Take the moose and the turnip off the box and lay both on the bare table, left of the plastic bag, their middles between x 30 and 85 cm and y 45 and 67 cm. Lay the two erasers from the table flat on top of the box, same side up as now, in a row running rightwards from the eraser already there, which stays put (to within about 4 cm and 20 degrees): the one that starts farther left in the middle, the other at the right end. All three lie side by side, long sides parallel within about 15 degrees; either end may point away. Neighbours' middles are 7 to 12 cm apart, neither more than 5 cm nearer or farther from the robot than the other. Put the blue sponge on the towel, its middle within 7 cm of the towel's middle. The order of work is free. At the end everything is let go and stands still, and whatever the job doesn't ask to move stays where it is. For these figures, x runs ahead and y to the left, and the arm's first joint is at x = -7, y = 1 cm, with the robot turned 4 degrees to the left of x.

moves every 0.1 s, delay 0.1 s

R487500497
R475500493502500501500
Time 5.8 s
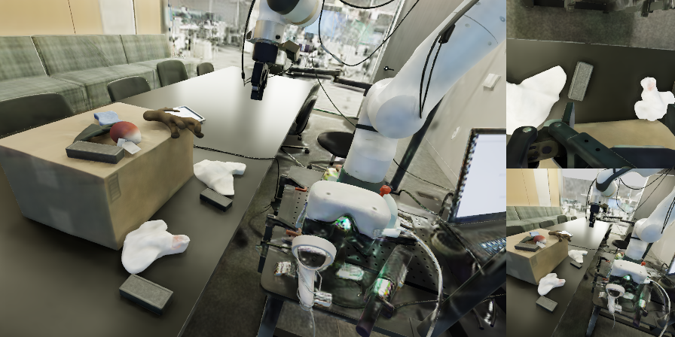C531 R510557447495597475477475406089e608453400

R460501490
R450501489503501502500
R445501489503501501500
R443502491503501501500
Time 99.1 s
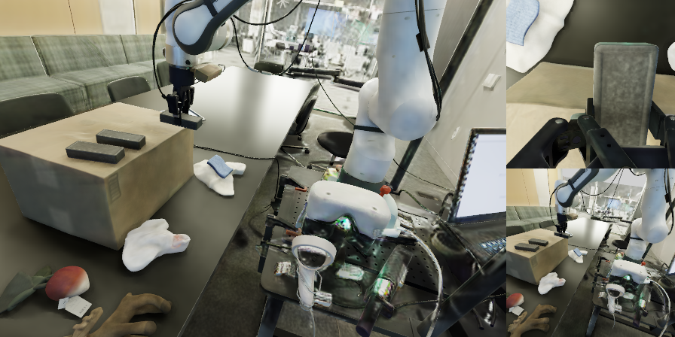C531 R450580443499600502480502402052e552460407

R452492496498492498490
R460493495497493499490
R457497495497493499490
R455501496496493499490
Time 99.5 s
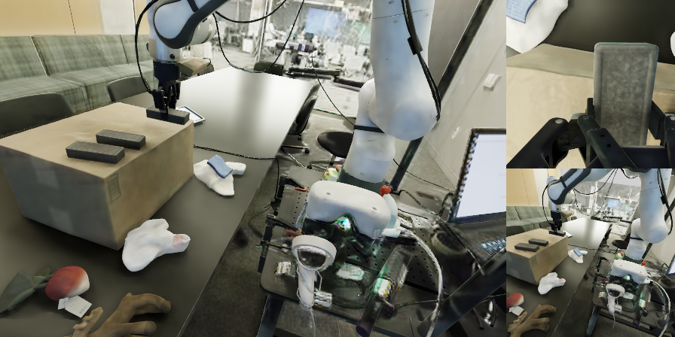C531 R440578444499600504484503401052e545464407

R449503496496493499490
R458504495495494499490
R458512495495494500490
R460518494495494500490
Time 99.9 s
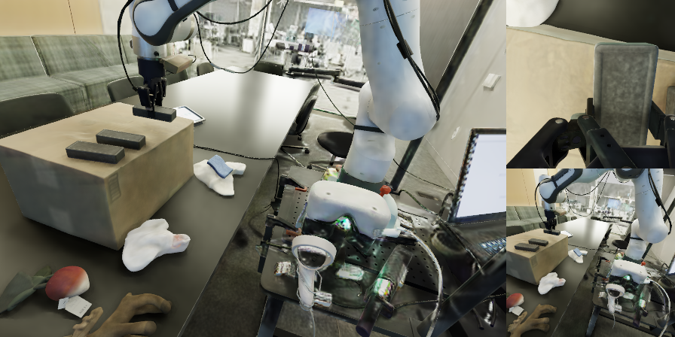C531 R428579446500600504489504401052e536472408

R461521494495493500490
R466519493495494500490
R475519492495495500490
R483518491495496500490
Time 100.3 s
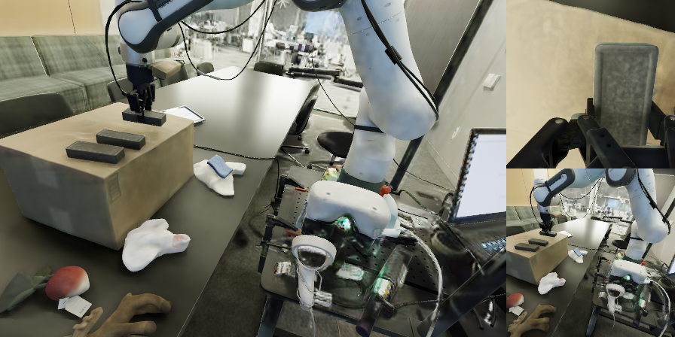C531 R421584447500600504492504400052e529478409

R489516490495497500490
R492513489495497500490
R493508489495497501490
R493506489495497502490
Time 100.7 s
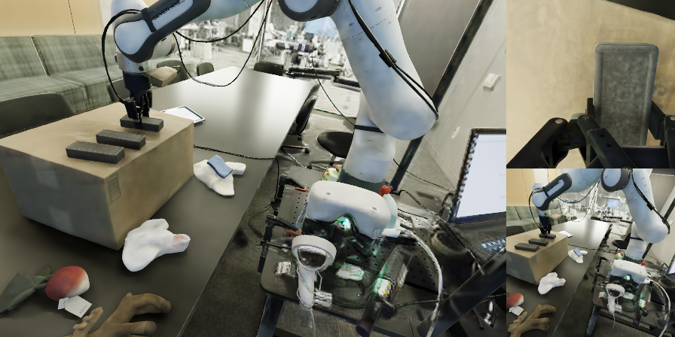C531 R419590447502600504493504400052e526483410

R493506489495497502490
R492507489495497502490
R492508489495498502490
R492507490495498503490
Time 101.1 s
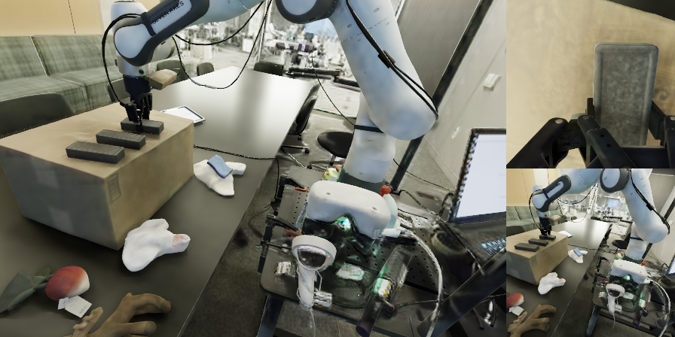C531 R419592447503600504494504400052e525484410

R492505490496498503490
R492502490496498503490
R493501489496498502490
R493500489496498502490
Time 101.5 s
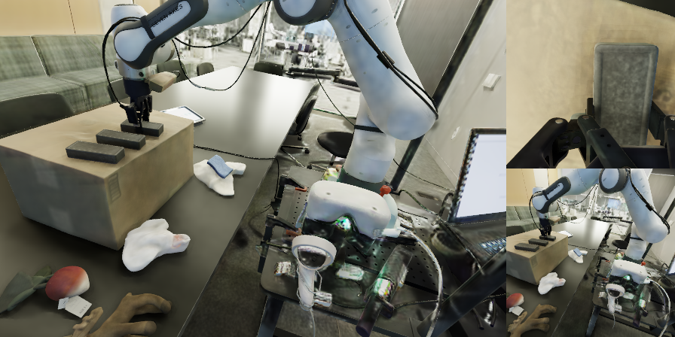C531 R419594447502600504494504400052e524485410

R493500489496498502522
R494500491496498502522
R496500494497498501522
R498500498498499501516
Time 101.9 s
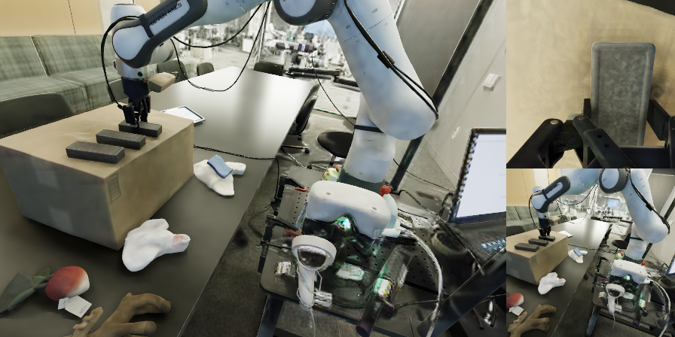C531 R417594445501600501495501400062e524485410

R499500501499500501507
hold
hold
hold
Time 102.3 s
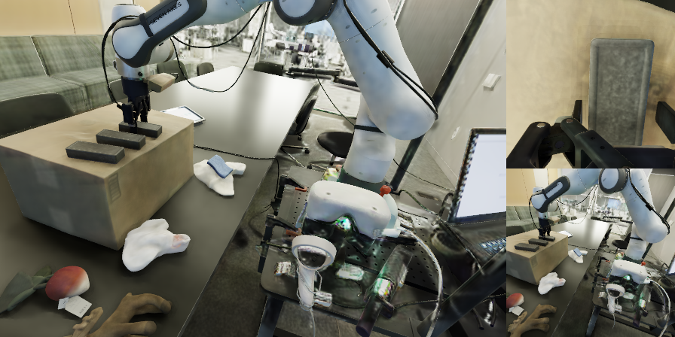C531 R417594445500600499496499400074e524485411

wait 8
R501489500
R501478500
R501460499
R503444499
R505442499500500498514
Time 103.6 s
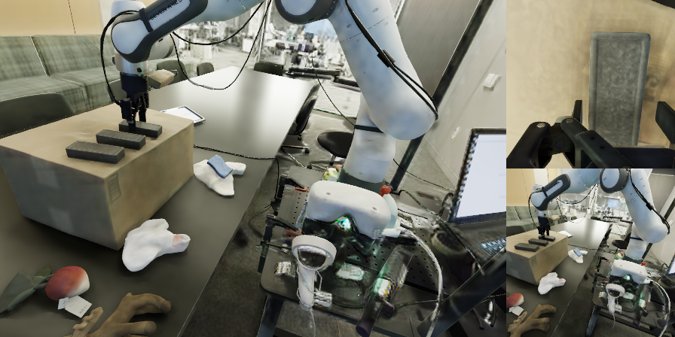C531 R415587445498600499496499400074e526483411

R507445500501500497514
R508464502501500497512
R508481503502500497500
R508494504502500497500
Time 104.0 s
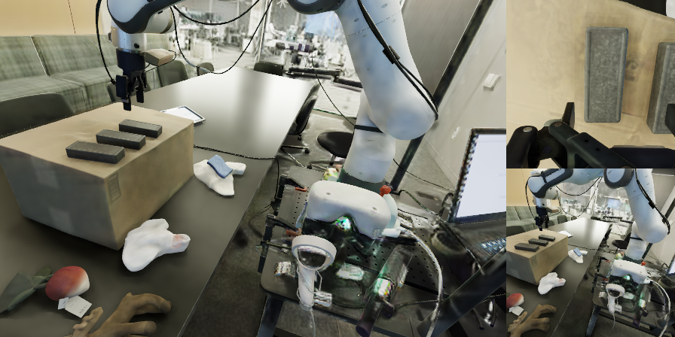C531 R415574444497600498496498400088e529479410

R508499504502500496500
R508499504502500496500
R508499504502500497500
R505498505502500497500
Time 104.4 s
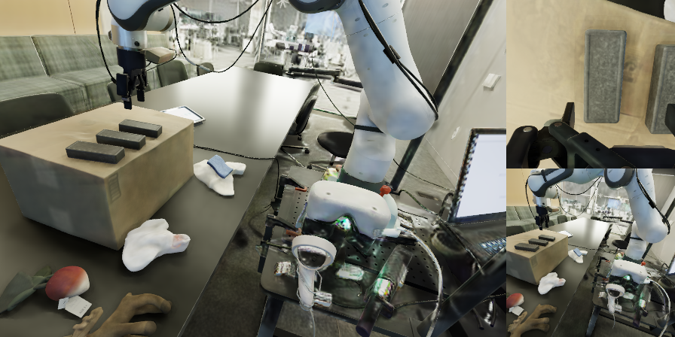C531 R416574444498600498496498400088e529479410

R503498503
R501497501
R499498500
hold
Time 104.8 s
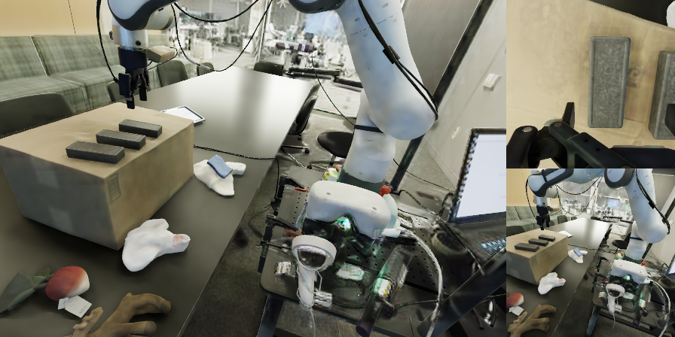C531 R417573445501600499497499400088e529479410

hold
hold
hold
hold
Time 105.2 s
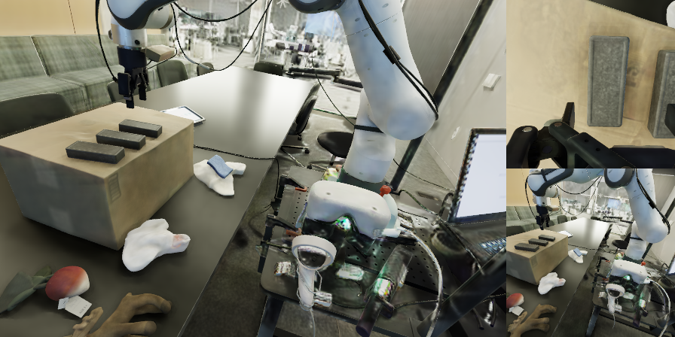C531 R417573444501600499496499400088e529479410

hold
hold
hold
hold
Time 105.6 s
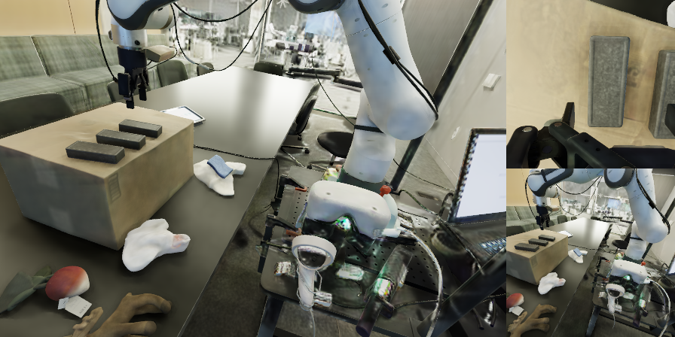C531 R417574445501600500496500400088e529479410

hold
hold
hold
hold
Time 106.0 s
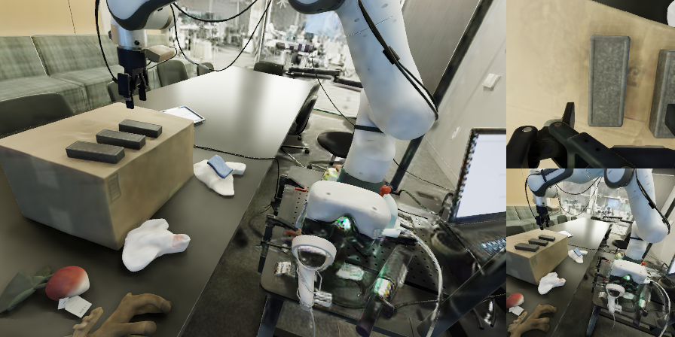C531 R417574445501600500496500400088e529479410

hold
hold
hold
hold
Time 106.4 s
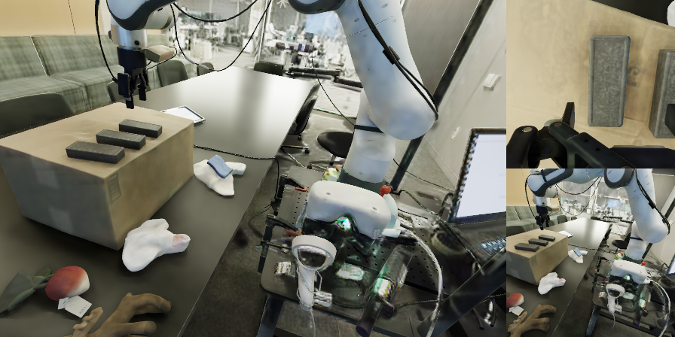C531 R417574445501600500496500400088e529479410

done
